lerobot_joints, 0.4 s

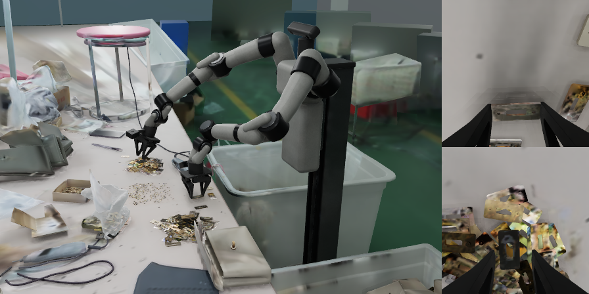R joints -65 33 -84 -42 63 27 -22, 548 -364 59, 37 2 -93, 46 -87 16, 34. L joints -45 17 -70 -92 -11 71 -56, 419 13 21, -1 0 -100, -99 -15 1, 45. Camera 914 1637 828, -32 -88 -34, -94 34 0
{"right_j1.pos": -64.6, "right_j2.pos": 33.5, "right_j3.pos": -84.1, "right_j4.pos": -41.8, "right_j5.pos": 62.6, "right_j6.pos": 27.4, "right_j7.pos": -22.1, "right_grip.pos": 38, "left_j1.pos": -44.7, "left_j2.pos": 16.8, "left_j3.pos": -69.9, "left_j4.pos": -92.0, "left_j5.pos": -10.6, "left_j6.pos": 71.3, "left_j7.pos": -56.1, "left_grip.pos": 50}

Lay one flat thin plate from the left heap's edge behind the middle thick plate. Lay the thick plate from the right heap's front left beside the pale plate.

{"right_j1.pos": -64.6, "right_j2.pos": 33.5, "right_j3.pos": -84.1, "right_j4.pos": -41.8, "right_j5.pos": 62.6, "right_j6.pos": 27.4, "right_j7.pos": -22.1, "right_grip.pos": 39, "left_j1.pos": -44.1, "left_j2.pos": 16.6, "left_j3.pos": -69.6, "left_j4.pos": -91.7, "left_j5.pos": -10.9, "left_j6.pos": 70.6, "left_j7.pos": -55.2, "left_grip.pos": 63}
